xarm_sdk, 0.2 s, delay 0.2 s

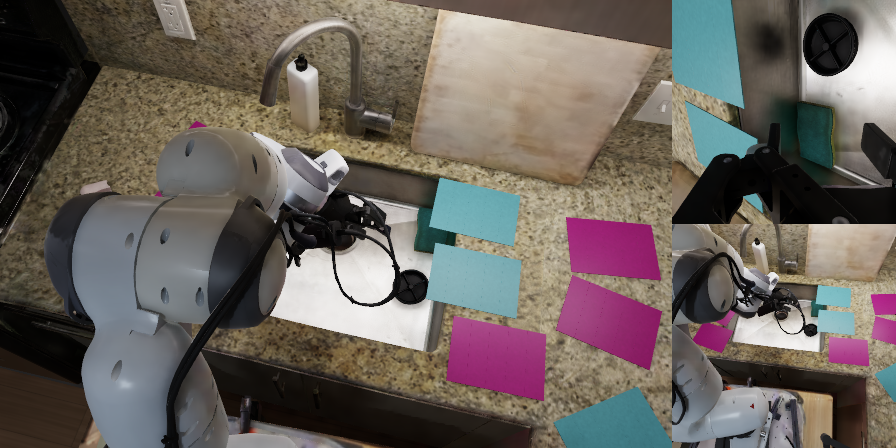R 495 -184 30, -1 -69 -72, 13 71 -69, 60. Camera -3 -165 1023, 46 5 -89, 12 -99 0
arm.set_servo_cartesian([495.1, -183.7, 29.6, -136.4, 4.7, 174.3])
arm.set_gripper_position(644)

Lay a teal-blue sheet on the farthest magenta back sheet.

arm.set_servo_cartesian([536.9, -241.1, 20.1, -129.1, 4.1, 175.9])
arm.set_gripper_position(635)
